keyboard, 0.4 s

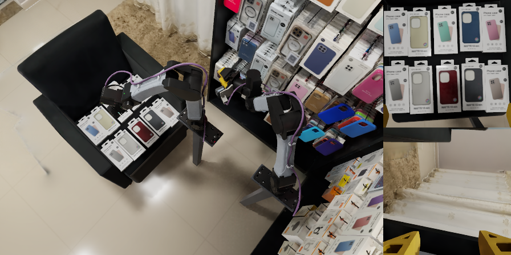R 132 1098 642, -73 28 62, -22 -96 18, 45. L -301 1113 512, -32 87 37, 72 -3 70, 92. Camera 1473, 0 94 34, 100 0 0

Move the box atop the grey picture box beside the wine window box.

L> r2 w1
